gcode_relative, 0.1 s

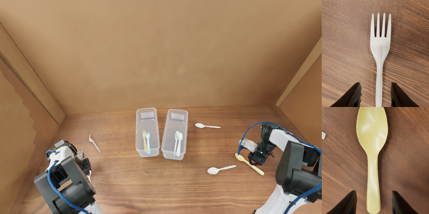R 303 -396 55, 1 -1 -100, 67 -75 2, 35. L 270 474 61, 4 5 -100, 44 -90 -2, 30. Camera -53 73 843, 71 0 -71, -3 -100 -4

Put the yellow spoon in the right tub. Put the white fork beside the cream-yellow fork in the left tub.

T1 G91 G1 X0.5 Y-0.5 Z-4.6 A0.1 B0.1 C-0.2 S35.6
T2 G91 G1 X-0.1 Y-0.1 Z-4.9 A-0.1 B0.3 C0.2 S31.1
